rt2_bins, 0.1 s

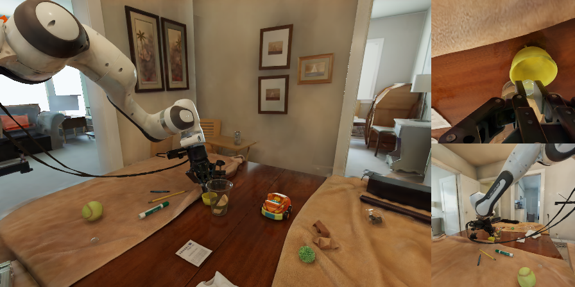R 646 121 67, -1 -41 -91, 100 1 -1, 17. Camera 192 -445 445, 64 72 -27, 75 -66 -1

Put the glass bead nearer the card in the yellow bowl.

0 128 128 126 128 128 128 255
